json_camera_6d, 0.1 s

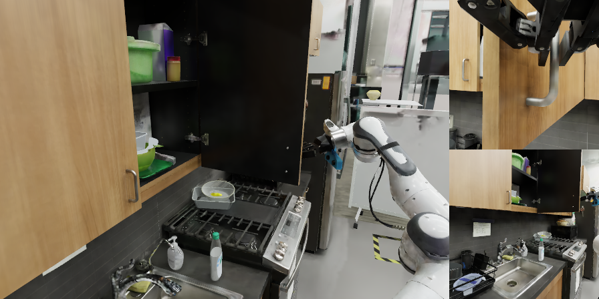R 263 25 1159, -94 33 9, 0 -27 96, 19. Camera 951, 0 -96 -28
{"arm": {"position": [0.263, 0.025, 1.159], "rotation": [-0.345, -0.903, -0.257, 0.000, -0.274, 0.962], "gripper": 0.019}}

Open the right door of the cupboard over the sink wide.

{"arm": {"position": [0.271, 0.025, 1.157], "rotation": [-0.343, -0.902, -0.261, -0.009, -0.275, 0.961], "gripper": 0.027}}
